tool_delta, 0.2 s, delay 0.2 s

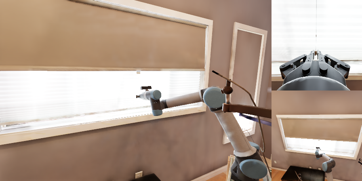R 31 221 1257, -42 21 88, 90 0 43, 11. Camera 698, 0 13 99, 100 -1 0

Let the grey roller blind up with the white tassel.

R591502489500501500489
